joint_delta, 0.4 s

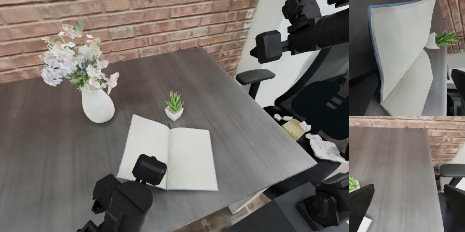R joints 0 69 74 -43 -1 -1, 354 -310 297, 78 1 -62, 1 -100 0, 86. L joints -57 70 19 19 -24 -85, 233 78 93, 76 -42 -49, 24 -52 82, 86. Camera 44 81 520, 61 -25 -75, -37 -93 1

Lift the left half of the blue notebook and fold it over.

R500500500500500500501 L472488532456496577501
